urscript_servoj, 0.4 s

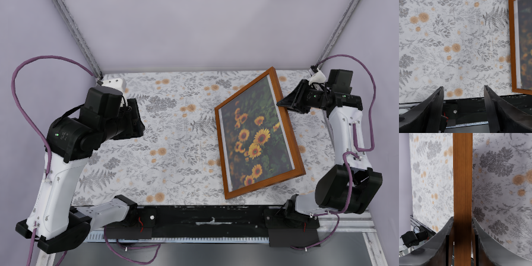R joints -14 82 78 -45 -43 16, 355 -263 259, 61 56 -56, 5 -73 -68, 20. L joints -28 65 102 -83 -14 -27, 199 230 361, 70 -10 -70, 1 -99 16, 52. Camera -158 19 959, 49 2 -87, 1 -100 -2
servoj([-0.2523, 1.4332, 1.3578, -0.7780, -0.7543, 0.2784]) # right
rq_move(196) # right
servoj([-0.4865, 1.1319, 1.7788, -1.4490, -0.2391, -0.4630]) # left
rq_move(104) # left

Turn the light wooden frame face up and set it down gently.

servoj([-0.2513, 1.4920, 1.3105, -0.8298, -0.8352, 0.2695]) # right
rq_move(213) # right
rq_move(103) # left
